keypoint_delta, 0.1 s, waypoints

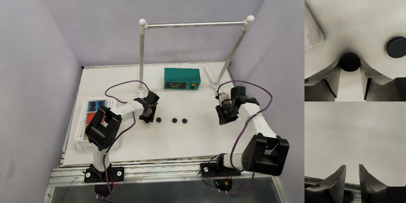R 383 828 362, -8 97 23, 95 0 31, 22. L -40 910 416, 8 95 31, 97 0 -25, 28. Camera 926, -1 86 52, 100 1 0

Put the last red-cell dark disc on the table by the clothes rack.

R494501503504500499495500496 L508498501514496505489496510
